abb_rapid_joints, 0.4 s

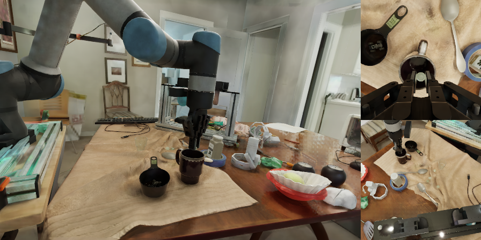R joints -206 -62 101 -128 -90 -160, 600 -147 122, -1 0 -100, 72 69 0, 15. Camera 441 -631 302, 21 95 -22, 98 -20 9
MoveAbsJ [-206.4,-61.9,100.8,-128.2,-89.9,-160.2], vmax, fine, tool0;
g_MoveTo 15.2;

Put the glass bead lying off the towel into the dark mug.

MoveAbsJ [-206.9,-61.7,101.9,-129.9,-90.0,-161.9], vmax, fine, tool0;
g_MoveTo 0.0;
